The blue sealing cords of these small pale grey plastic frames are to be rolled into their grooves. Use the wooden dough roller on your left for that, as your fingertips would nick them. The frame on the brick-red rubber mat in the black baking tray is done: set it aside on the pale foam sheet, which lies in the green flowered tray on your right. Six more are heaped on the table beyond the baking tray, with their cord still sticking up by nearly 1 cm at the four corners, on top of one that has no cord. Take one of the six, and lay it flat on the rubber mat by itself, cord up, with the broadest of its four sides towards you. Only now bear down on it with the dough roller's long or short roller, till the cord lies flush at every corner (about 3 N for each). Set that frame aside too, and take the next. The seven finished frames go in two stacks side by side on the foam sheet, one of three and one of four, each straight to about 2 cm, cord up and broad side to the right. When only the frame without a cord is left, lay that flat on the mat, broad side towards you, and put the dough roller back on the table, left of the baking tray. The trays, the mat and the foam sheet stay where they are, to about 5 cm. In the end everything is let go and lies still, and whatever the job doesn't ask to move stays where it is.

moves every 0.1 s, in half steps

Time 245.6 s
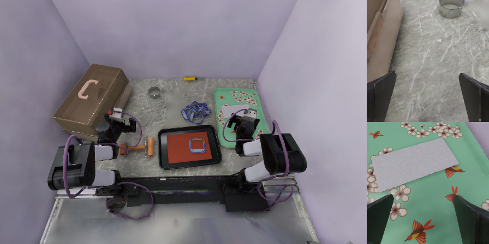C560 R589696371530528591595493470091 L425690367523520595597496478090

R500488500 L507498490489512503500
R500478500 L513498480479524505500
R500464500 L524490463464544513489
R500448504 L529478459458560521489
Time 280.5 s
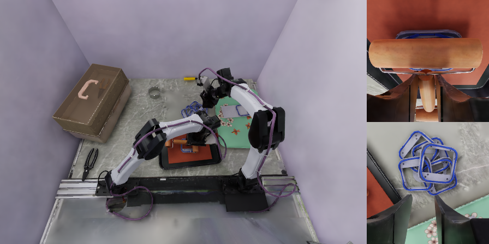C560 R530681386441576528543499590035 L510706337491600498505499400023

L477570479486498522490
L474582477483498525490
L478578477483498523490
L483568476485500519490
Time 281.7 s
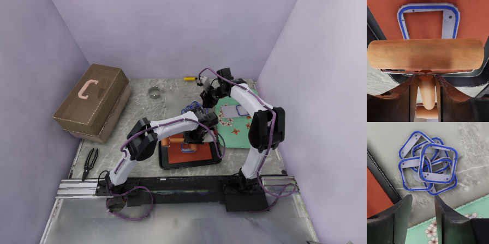C560 R530681386441576528543499590035 L507697336495600500506501400023

R487510477496512491500 L356450495499502472490
R474520455490526484500 L344472497500502457490
R452532423483548473500 L343494499502506445490
R437528408479564466500 L355504505505508435490
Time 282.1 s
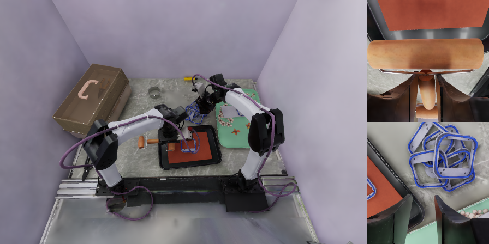C560 R525687376452583526550502586035 L474691333508600497512496401023

R437528406477578463500 L375512509506512433490
R445534408473588461500 L387518509508516434490
R459544402466596462496 L420516506506518445490
R462552396459598463500 L448514500508522455490
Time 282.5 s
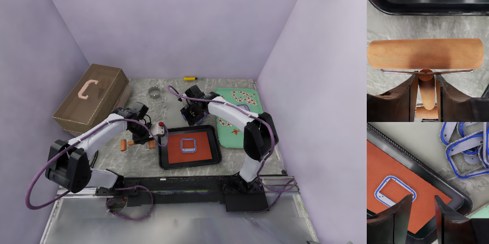C560 R512691359475593525575502567034 L451693334532595500516495402023

R457556396455598465495 L488508496507524465490
R454554394453598469500 L510506494507522474490
R458546399455590474500 L519504494506518480490
R461540407457584478500 L517504493504512484490
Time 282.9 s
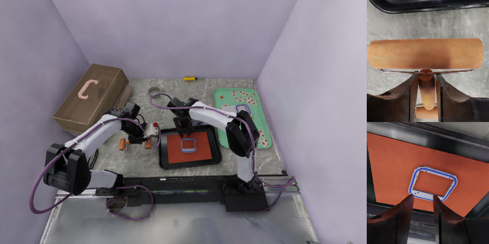C560 R504701343495599509594502533030 L450693335539592499509495400023

R475536435468566483500 L514506494502508488490
R485534460477548488500 L513506493502506488490
R495520479486530493500 L510504494503504490490
R498512490491518495500 L506502497502502492490
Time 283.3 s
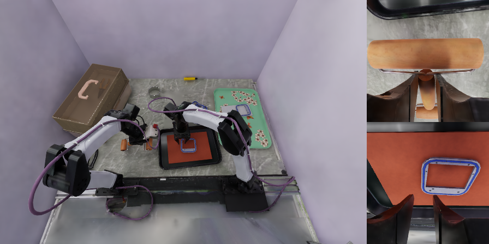C560 R501705337499600500599501511030 L451694334543590498506495400023

R500506491494512495500 L504498502
R504506493494508495500
R504506493494506495500
R504506493494504495500
